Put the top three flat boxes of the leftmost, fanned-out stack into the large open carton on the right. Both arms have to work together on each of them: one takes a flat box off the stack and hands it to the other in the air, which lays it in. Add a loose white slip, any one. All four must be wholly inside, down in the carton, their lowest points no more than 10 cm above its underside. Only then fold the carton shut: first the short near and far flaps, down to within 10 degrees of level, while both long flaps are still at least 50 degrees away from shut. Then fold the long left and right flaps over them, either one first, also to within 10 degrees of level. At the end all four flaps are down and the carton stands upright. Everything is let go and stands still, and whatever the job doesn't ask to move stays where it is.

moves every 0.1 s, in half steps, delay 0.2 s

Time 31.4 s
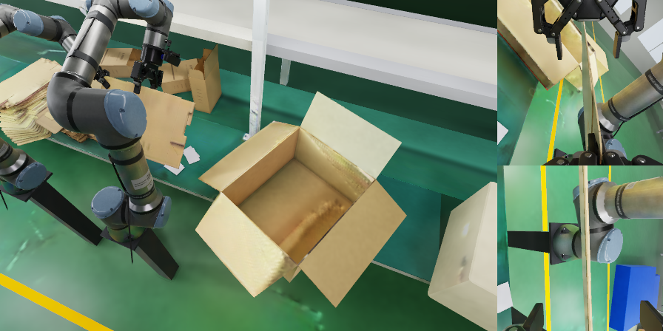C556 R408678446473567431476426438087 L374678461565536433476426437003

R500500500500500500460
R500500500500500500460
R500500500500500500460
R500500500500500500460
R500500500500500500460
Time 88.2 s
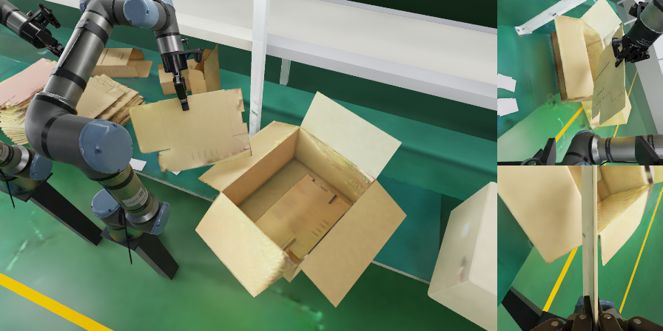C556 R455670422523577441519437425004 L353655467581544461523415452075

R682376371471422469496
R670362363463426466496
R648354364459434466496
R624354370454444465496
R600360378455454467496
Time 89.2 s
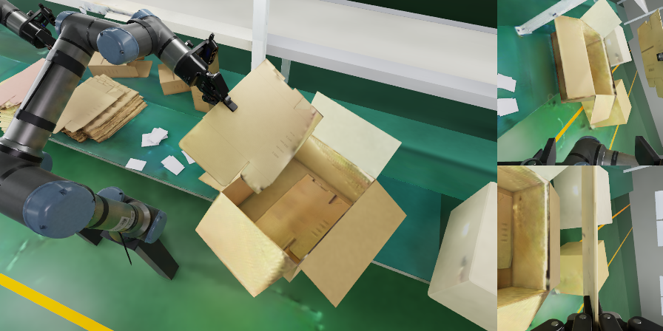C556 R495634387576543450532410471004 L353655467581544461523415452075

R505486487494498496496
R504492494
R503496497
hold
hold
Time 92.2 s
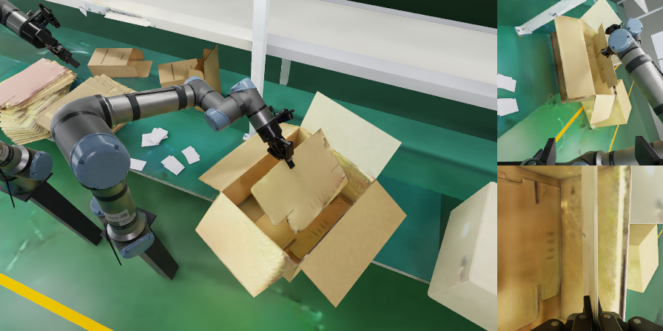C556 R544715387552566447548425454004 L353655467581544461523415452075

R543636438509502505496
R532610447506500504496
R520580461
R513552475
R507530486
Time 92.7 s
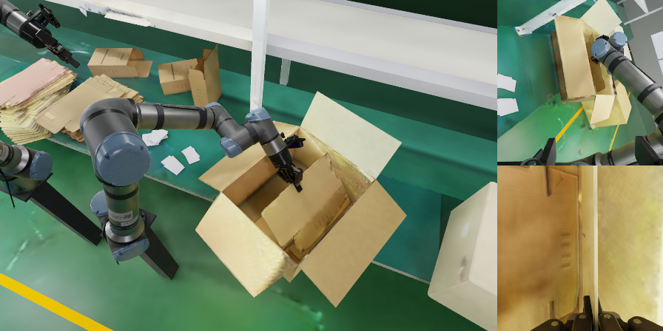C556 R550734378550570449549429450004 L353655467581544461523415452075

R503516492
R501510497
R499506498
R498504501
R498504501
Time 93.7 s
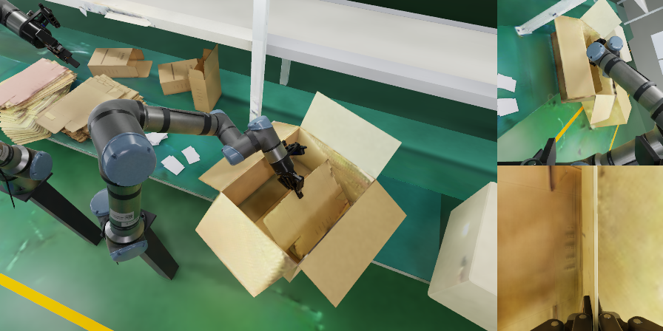C556 R551737377550571449550429450004 L353655467581544461523415452075

R500498500500500500540
R500498500500500500540
R500498500500500500540
R500498500500500500540
R500498500502500499540
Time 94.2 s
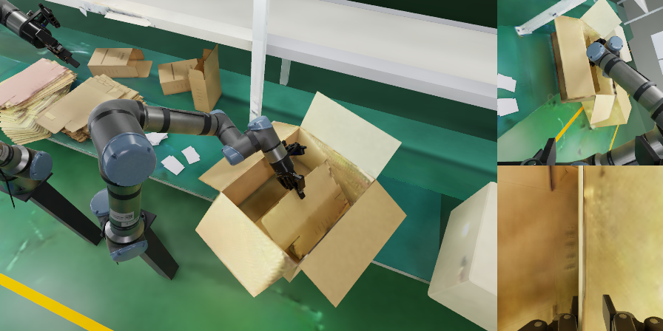C556 R551737377550571449550429450040 L353655467581544461523415452075

R500498500502500499540
R500498500502500499540
R500498500500500500531
R500500500500500500516
R499500498500500500505
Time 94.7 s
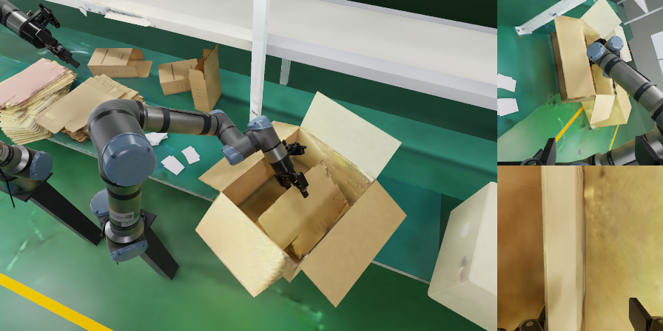C556 R551736377550571450550429450083 L353655467581544461523415452075

R499502498
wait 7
R501512502502500504500
R499524503504500505500
R497536503506500508500
R498542505508500508500
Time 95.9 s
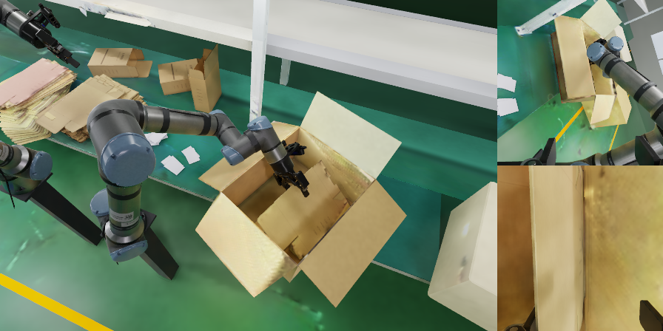C556 R550737377549571450550430449087 L353655467581544461523415452075

R498546505508500509500
R498548505510502509500
R498544505508502508500
R496542506510500509500
R495542509510500509500
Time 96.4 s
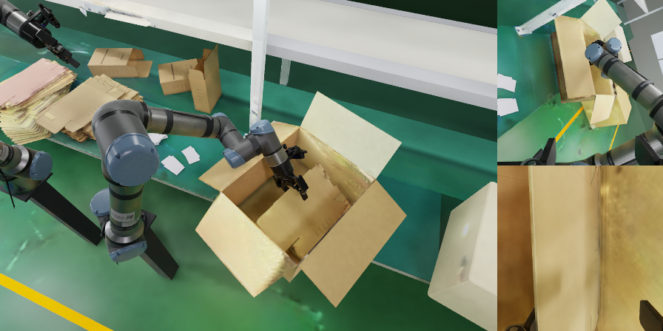C556 R550744377546575453553434446087 L353655467581544461523415452075

R493544509511500510500
R490546513512500512500
R490548513512500512500
R490546513512500512500
R491536510510500509500
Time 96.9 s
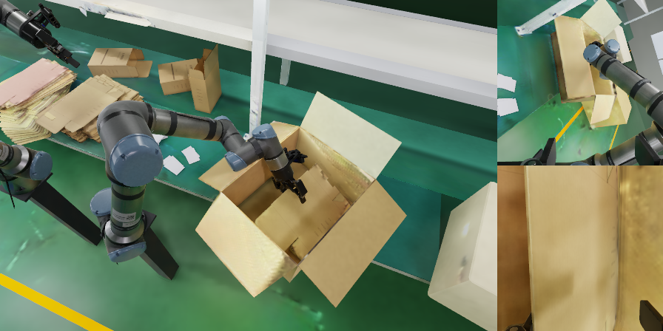C556 R549751379542580457556440443087 L353655467581544461523415452075

R491536510510500509500
R491538510511500510500
R490542511511500510500
R488544512512500512500
R489546514512500512500
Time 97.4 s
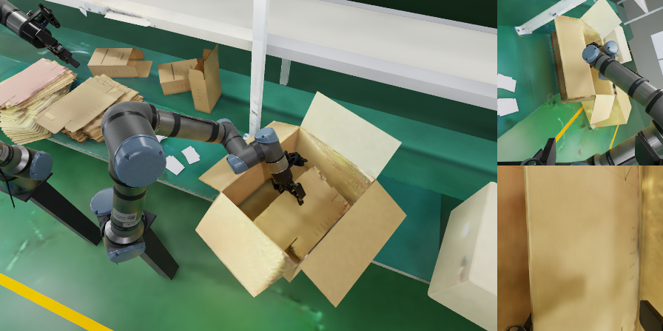C556 R547757380537585462559447440087 L353655467581544461523415452075

R489546514512500512500
R492538512511500510500
R487534516510500509500
R485530520510500509500
R480528524510500509500
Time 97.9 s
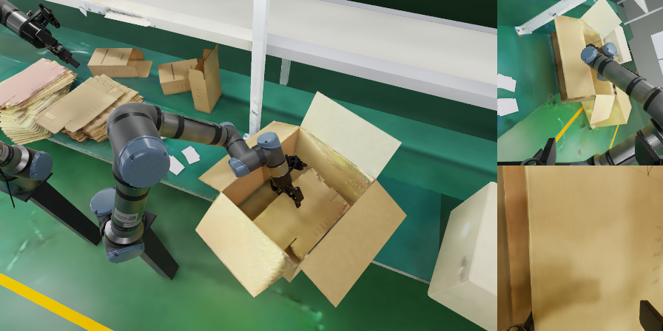C556 R545763382532589467562454437087 L353655467581544461523415452075

R475528528508500509500
R471530528509500511500
R474526525508500509500
R480474520505500507500
R488424512
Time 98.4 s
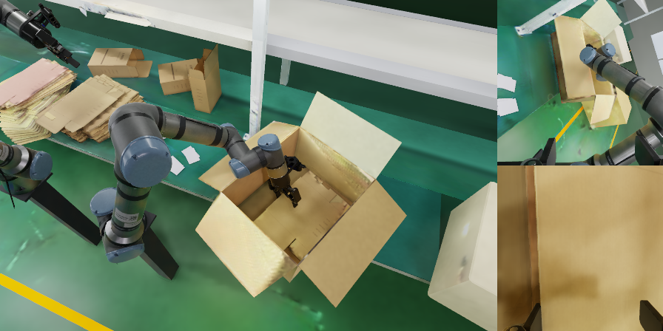C556 R542767386528592472564460435087 L353655467581544461523415452075

R492374508
R499340507
R500322504
R499360503
R499356503
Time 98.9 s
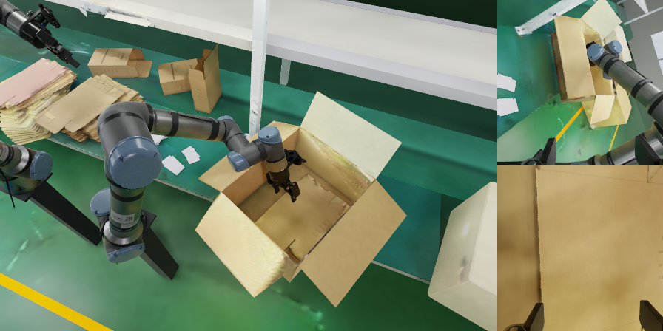C556 R540751387526593473565462434087 L353655467581544461523415452075

R494352502
R490338502
R470330502499504498500
R452328501499508498500
R423336498496512495500
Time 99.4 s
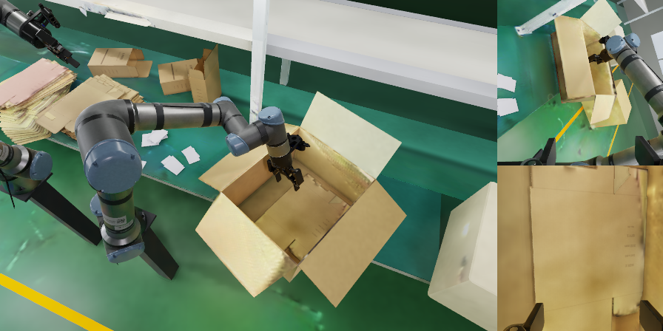C556 R540731387526593473565462434087 L353655467581544461523415452075

R401346497494516496500
R417386499496512495500
R405394498494514496500
R397398499493516494500
R384390498493518494500
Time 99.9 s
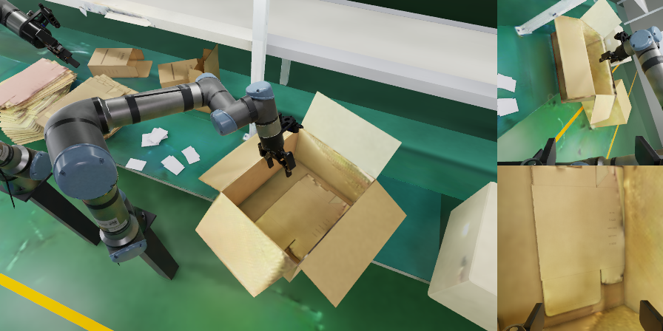C556 R528709387526592469560460431087 L353655467581544461523415452075

R370384497492520492500
R363380496492520492500
R394406496493516494500
R394406496493516494500
R425432498496512495500
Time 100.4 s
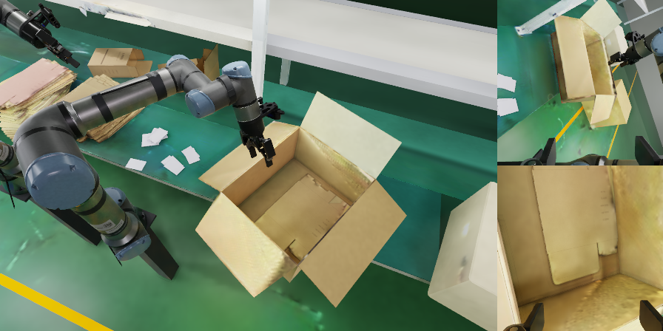C556 R509692387525589463551455427087 L353655467581544461523415452075

R449452498497508497500
R469470498
R485484500
R494490501
R496494502
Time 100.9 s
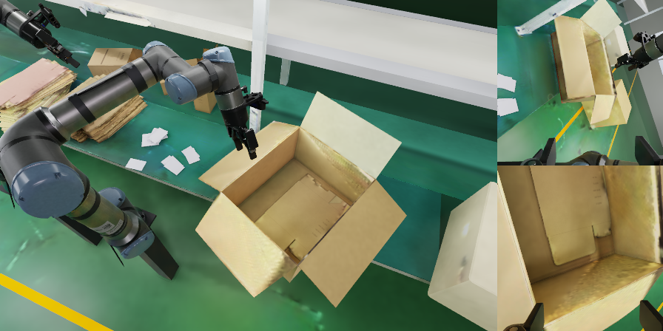C556 R501685386525588460548453425087 L353655467581544461523415452075

R498496501
hold
hold
hold
hold
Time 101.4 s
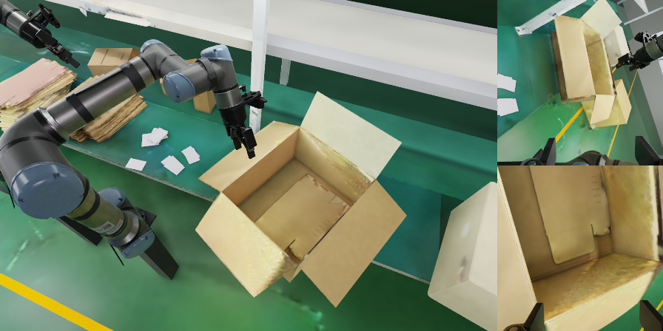C556 R500684386525588460547453425087 L353655467581544461523415452075

hold
L499504507
L492512523498498505500
L483528551495494513500
L469546583491488524500
L454568620486482534500
L436588654482476543500
L415610687478468551500
L391630715475460559500
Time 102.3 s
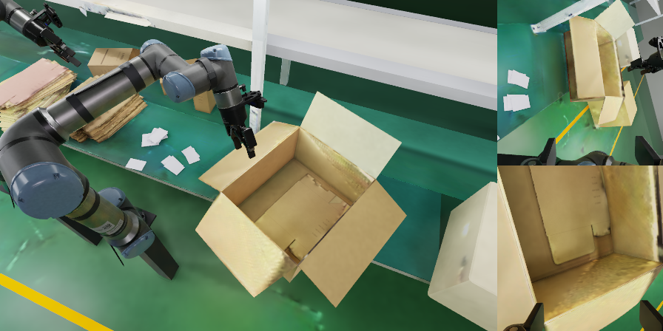C556 R501684386525588460547453425087 L349661478578550463534416458075

L409606672479466548500
L388620690479460553500
L364634705476454556500
L387608667482462545500
L357628688479454553500
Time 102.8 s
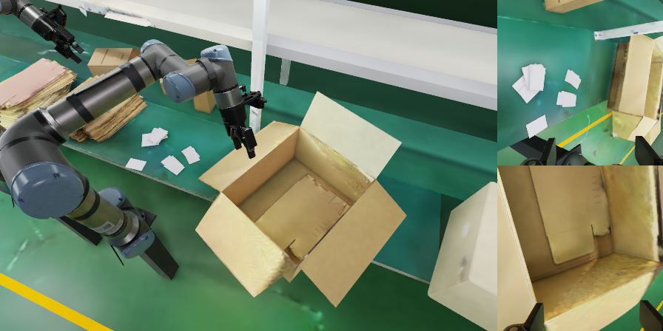C556 R501685386525588460547453425087 L335679506568567470562425476075

L328644706479444557500
L356618665484454548500
L324636683482444554500
L366600632487458540500
L332622651486448548500
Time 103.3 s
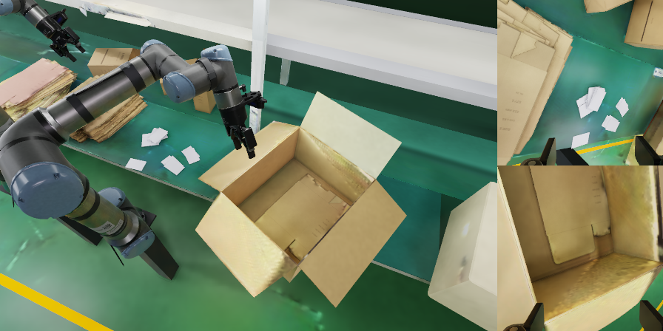C556 R501685386525588460547453425087 L313698534555581477583444501075

L297640666486438552500
L330616637489448544500
L299630646488438549500
L351594604492454536500
L322610612492444541500
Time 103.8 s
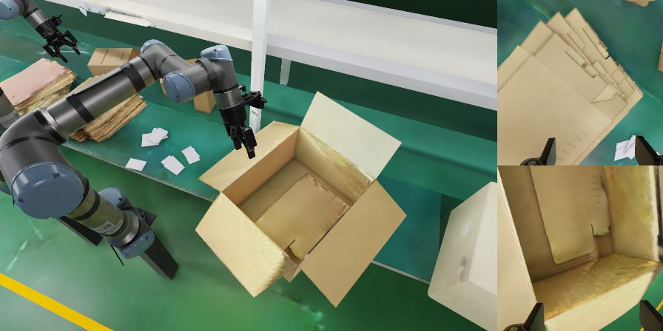C556 R500685386525588460547453425087 L285718558537591485590469532075

L297620616493438544500
L333598592494450535500
L316606593495444539500
L313604586495444539500
L307606582498442540500
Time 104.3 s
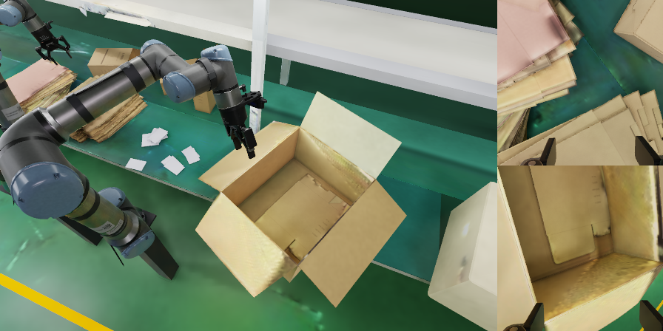C556 R500685386525588460547453425087 L261732572523597489583486555075

L315598571499444538500
L340584558498452531500
L380562541500464524500
L422540525500476515500
L454524514500486509500
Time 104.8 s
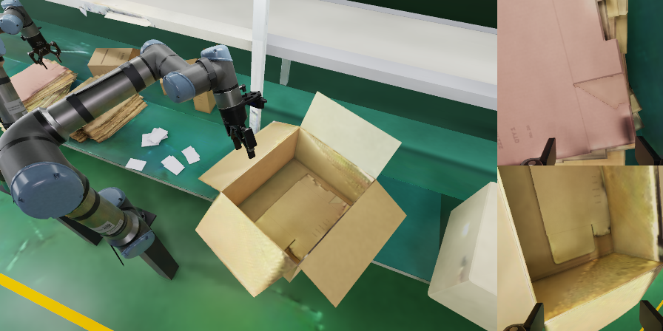C556 R500685386525588460547453425087 L235747583507599492566501575075

L475512507500492504500
L486506504
L493502503
L494500502
hold
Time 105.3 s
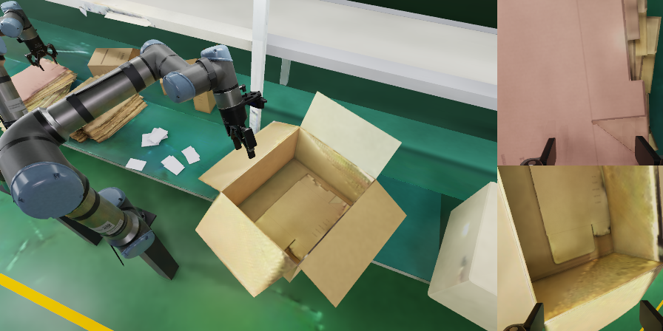C556 R500685386525588460547453425087 L230750584504600492561504579075

hold
hold
hold
hold
hold
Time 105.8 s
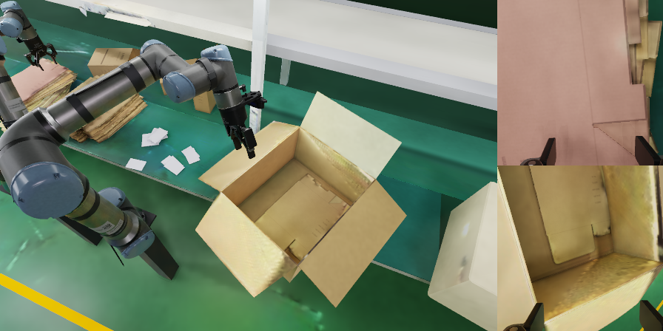C556 R500685386525588460547453425087 L229750585504600492561504579075

L500506509500498500500
L496510521500494500500
L494514531500492500500
L493516538500488500500
L492518541500488500500
L490518543498486501500
L491520545498486501500
L494516537498490501500
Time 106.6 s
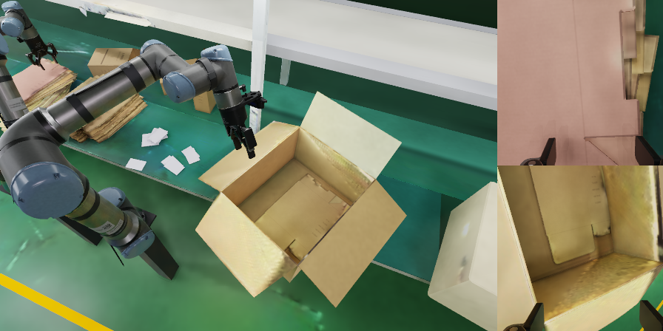C556 R501685386525588460547453425087 L228752590504600492557504582075

L498516525500494500500
L500516515
L501512508
L502508504
L503506501
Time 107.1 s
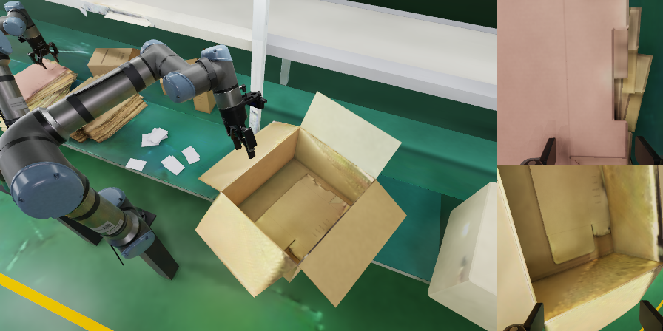C556 R501685386525588460547453425087 L227754594504600492553505585075

L502504499
L500504496
L499502492
L491502484
L482500477
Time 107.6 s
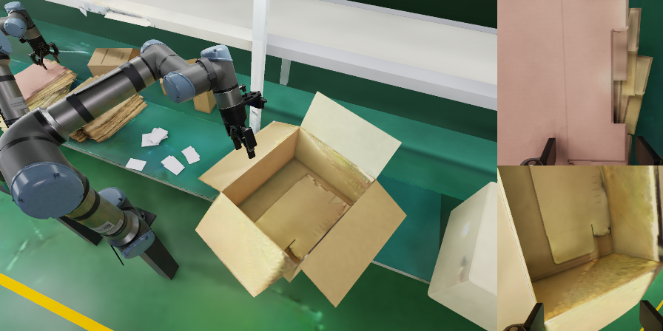C556 R501685386525588460547453425087 L227755594504600492553505585075

L477498471
L472498466
L469498463
L469498463
L470498465
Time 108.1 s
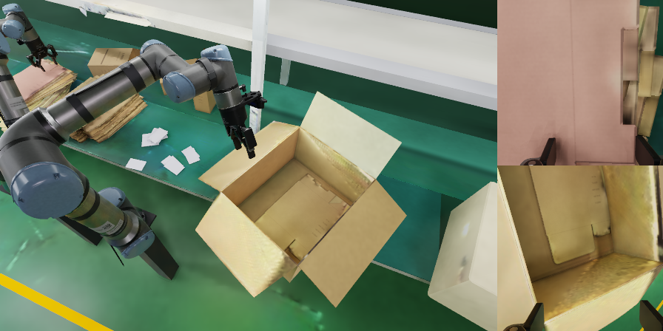C556 R501685386525588460547453425087 L224756590505600492553504585075

L470498465
L469498463
L469498463
L466500462
L466500462
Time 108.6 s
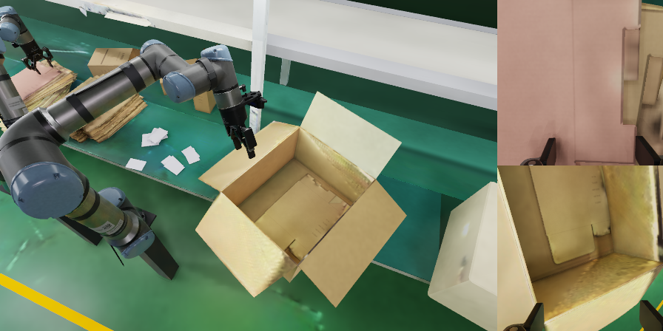C556 R501685386525588460547453425087 L219756584505600492553504585075

L466500462
L470498465
L478488475
L485478487
L469456468505502496500
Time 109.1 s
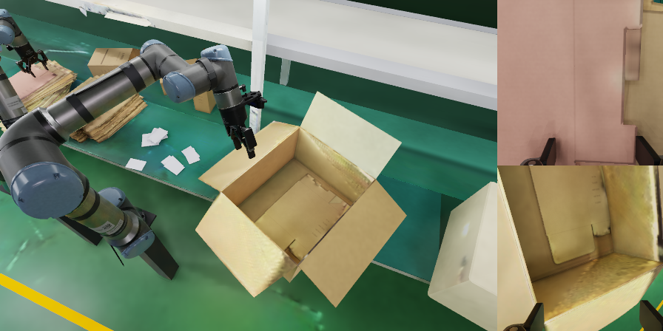C556 R501685386525588460547453425087 L214756579505600492553504585075

L450436445508504494500
L431420421513508490500
L417410405517510488500
L412406397519512488500
L408404394519512488500
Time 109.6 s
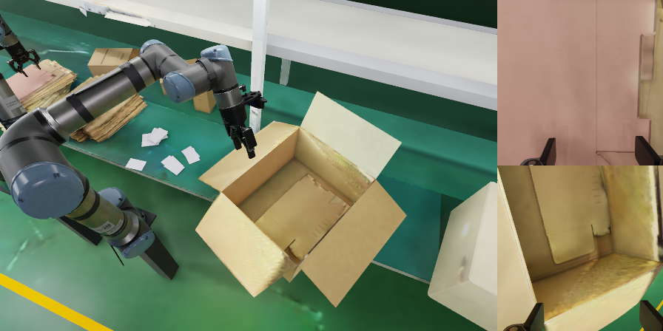C556 R501685386525588460547453425087 L206747570508600496555499583075

L407402392519512488500
L407402390519512488500
L407402390520512487500
L407402390520512487500
L407402390520512487500
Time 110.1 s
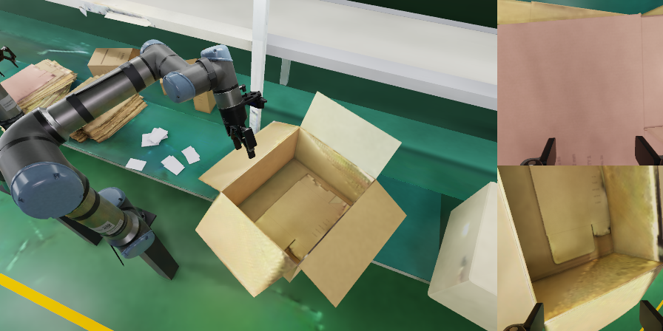C556 R501685386525588460547453425087 L194734556514599504560488579075

L407402390520512487500
L431424417515508489500
L453446442510506493500
L473466468507502497500
L487480484
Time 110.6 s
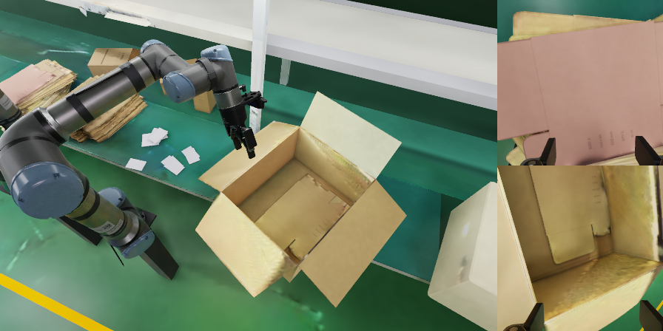C556 R501685386525588460547453425087 L181722541521597512563477574075

L495488493
L497492497
L499496498
hold
hold
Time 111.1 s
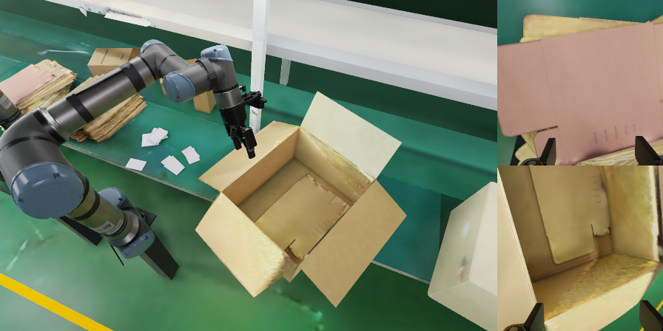C556 R501685386525588460547453425087 L179719539522597514563475574075

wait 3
L498506501499502498500
L491514500499506492500
L479528496497512484500
L464544492500518474500
L448560486501522462500
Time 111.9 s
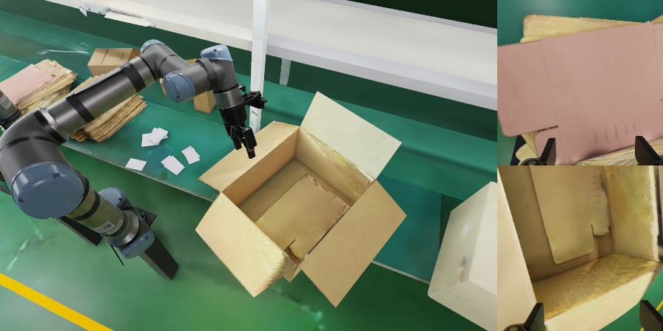C556 R501685386525588460547453425087 L179720539524596513563474573075

L435574480505526452500
L423584474512528442500
L414592468520528435500
L405596463529526431500
L397598458538522427500
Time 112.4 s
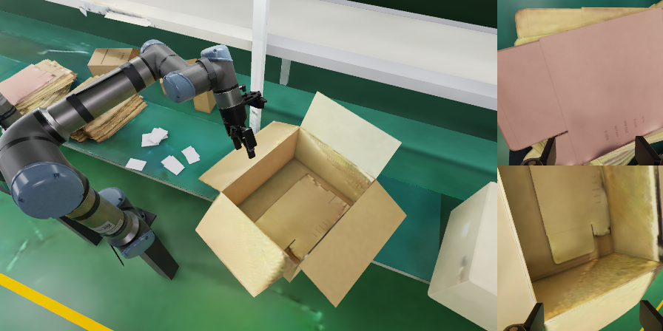C556 R501685386525588460547453425087 L170730536546588511565458564075

L391598454547516427500
L387594451554508429500
L386592449558500433500
L387586446561492439500
L392580447559486446500
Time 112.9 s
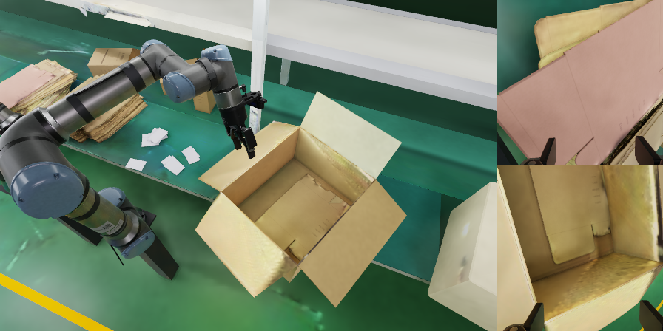C556 R501685386525588460547453425087 L155745530576561521548425545075

L399574448556482454500
L410564454549480463500
L424554461540482472500
L443540470531484480500
L463528479519490488500
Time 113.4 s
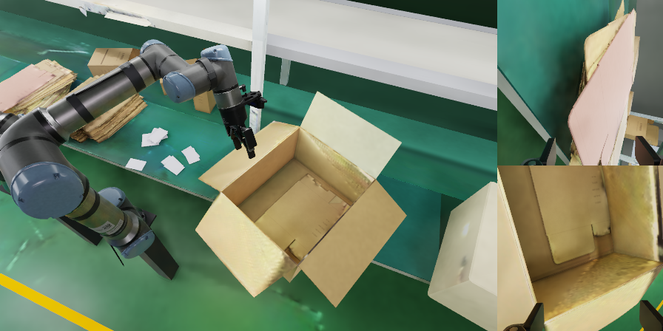C556 R501685386525588460547453425087 L139756522586530542523405522075

L477516488512494493500
L488510492505496496500
L494506496
L497504497
hold
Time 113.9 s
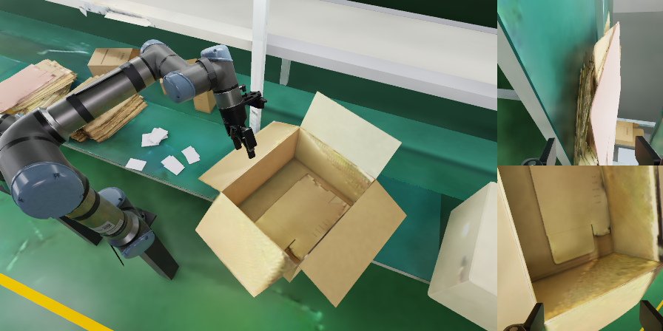C556 R501685386525588460547453425087 L136759520585524546518403516075

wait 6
L523502512507502491500
L568508536520502470500
L607512560532498447500
L616512565532496443500
L591510554526496454500
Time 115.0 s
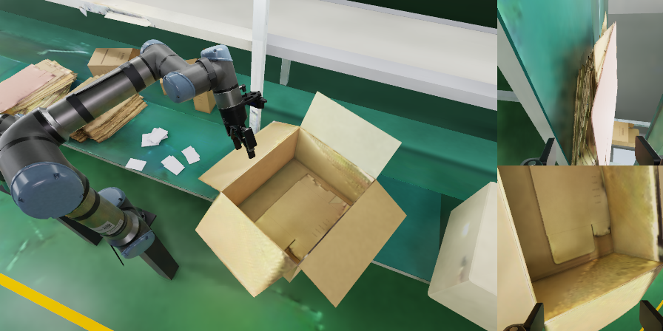C556 R501685386525588460547453425087 L139760522587515547511401512075

L559506535517496469500
L533504521508498483500
L517502510505498491500
L509500505
L506500504
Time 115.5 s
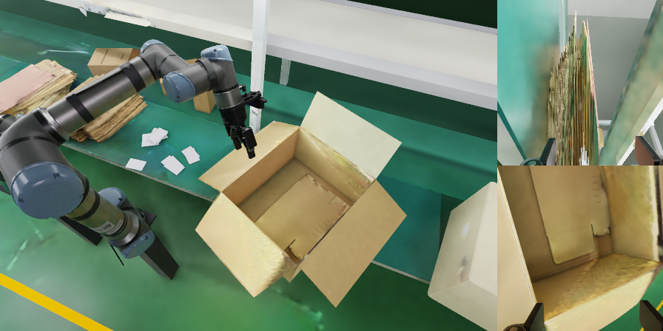C556 R501685386525588460547453425087 L150761528587493549492400501075

L503500503
hold
hold
hold
hold
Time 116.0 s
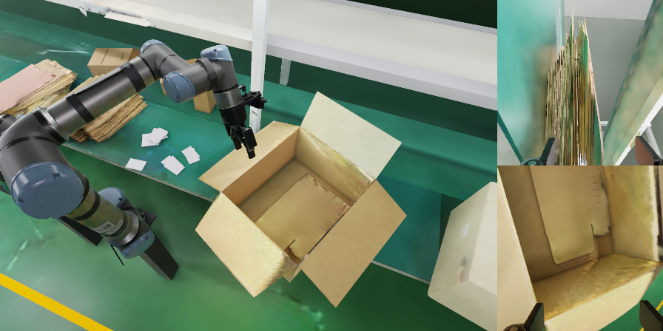C556 R501685386525588460547453425087 L151761528586492550490400500075

hold
L499500498498502501460
L499500498498502501460
L499500498500502500460
hold
L500500500500500500460
L500500500500500500460
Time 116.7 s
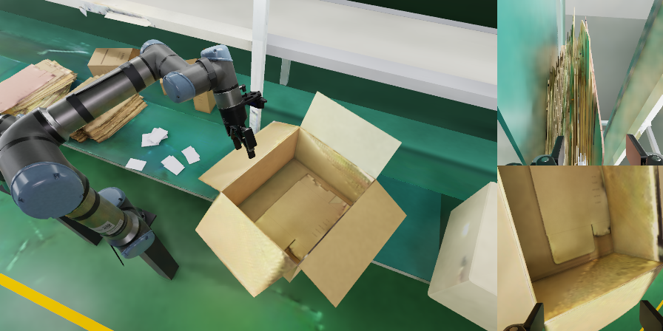C556 R501685386525588460547453425087 L151761528587492549491400501046

L500500500500500500465
L500500500500500500465
L500500500500500500478
L500500500500500500493
hold
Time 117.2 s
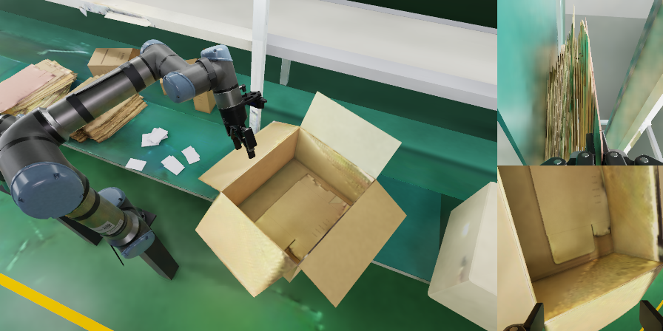C556 R501685386525588460547453425087 L151761528587492549491400501003

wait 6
L514454496
L525410493502500499497
L561380491510510502497
L593366488515518504497
L624370485520528506497
L604402488516524506497
